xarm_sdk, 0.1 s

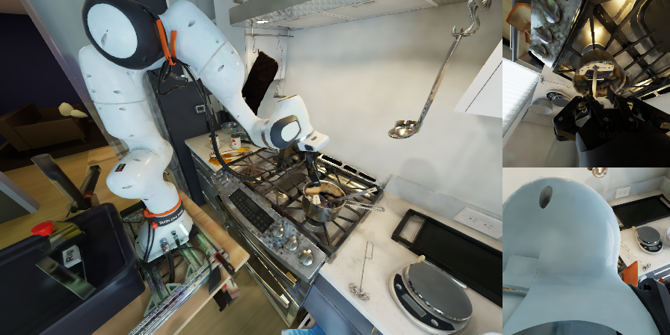R 468 -381 217, 20 -39 -90, 88 48 -1, 39. Camera -59 -538 639, 57 58 -58, 69 -72 -3
arm.set_servo_cartesian([467.8, -381.0, 217.5, -179.2, 25.9, 119.0])
arm.set_gripper_position(380)

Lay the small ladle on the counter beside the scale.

arm.set_servo_cartesian([478.9, -404.3, 215.4, -179.9, 26.9, 116.5])
arm.set_gripper_position(390)
